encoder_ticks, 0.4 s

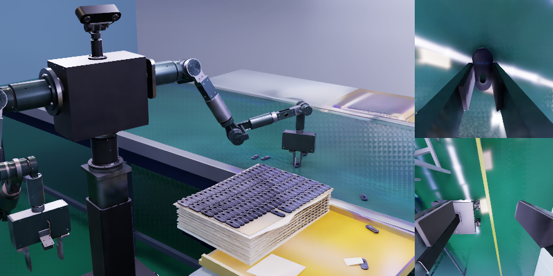R joints -70 73 101 -112 17 133 -4, 481 -423 140, 2 0 -100, -1 -100 0, 80. L joints -106 -63 35 -73 -1 104 -61, 278 876 14, 0 0 -100, 87 50 0, 20. Torso joints 112. Base. Camera 1656 -807 919, -73 60 -34, 63 77 0
1252,2877,3192,779,2238,3558,2005,80,838,1333,2441,1218,2034,3236,1357,20,112,0,0,2048

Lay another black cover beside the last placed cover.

1252,2877,3192,779,2238,3558,2005,80,785,1331,2502,1181,2037,3312,1361,0,112,0,0,2048
